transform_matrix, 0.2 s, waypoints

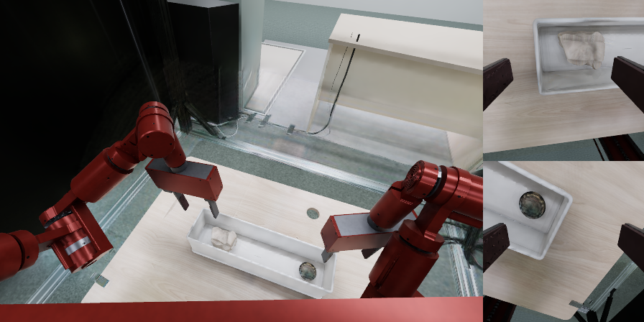R 300 -249 170, 0 0 -100, 7 -100 0, 93. L 425 109 174, -6 -15 -99, -35 -93 16, 86. Base. Camera 111 3 727, 66 -1 -75, -1 -100 0
right matrix: 0.997 0.072 0.002 0.300 0.072 -0.997 0.001 -0.249 0.002 -0.001 -1.000 0.170; gripper: 0.093
left matrix: 0.937 -0.345 -0.060 0.425 -0.350 -0.925 -0.146 0.109 -0.005 0.157 -0.988 0.174; gripper: 0.086
base: 0.000 0.000 0.000

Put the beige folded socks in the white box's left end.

done
